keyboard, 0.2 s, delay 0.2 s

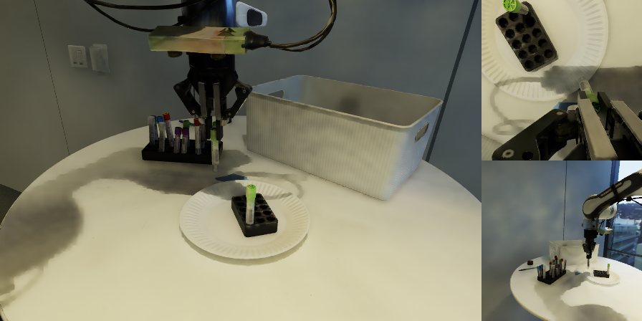R -42 208 544, 2 100 -1, -97 2 22, 15. Camera 346, 1 44 90, 100 -3 0

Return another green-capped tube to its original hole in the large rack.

> a19 f2 w21 q2 x15
